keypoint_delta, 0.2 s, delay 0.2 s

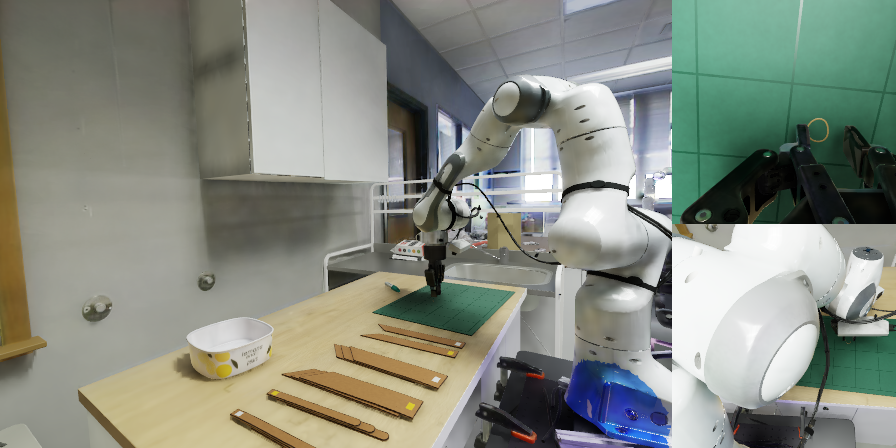R 332 325 1103, 1 100 -3, -58 -2 -81, 28. Camera 362, 0 7 100, 100 4 0

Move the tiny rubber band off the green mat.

R501520501506499518488501497
